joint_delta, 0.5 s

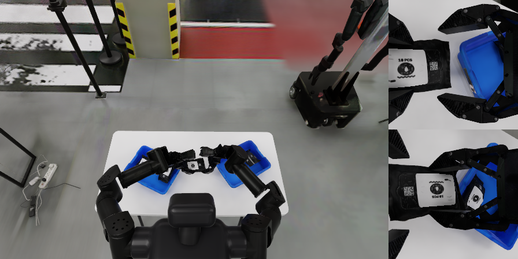R joints -44 -32 49 -86 6 21 68, 501 -55 145, 6 57 -82, 98 11 15, 100. L joints -62 33 -76 -96 27 46 -35, 490 -10 140, 18 -54 -82, -98 -12 -14, 66. Camera -120 -17 1431, 57 0 -82, 1 -100 0

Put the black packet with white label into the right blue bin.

R504497500492501508501427 L500501500500500501501460
